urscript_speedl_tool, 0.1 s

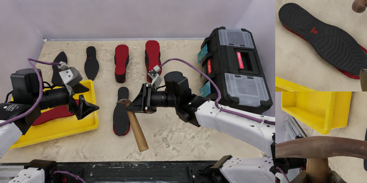R -25 538 228, -90 38 19, 42 88 22, 23. L -173 510 258, 78 43 46, 55 -10 -83, 90. Camera 694, 0 87 49, 100 0 0

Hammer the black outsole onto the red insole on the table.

speedl(in_tool([-0.006, 0.102, -0.036, -0.61, 0.03, -0.26]), a=5) # right
rq_move(255) # right
speedl(in_tool([-0.013, 0.013, 0.122, 0.54, -0.30, -0.37]), a=5) # left
rq_move(0) # left
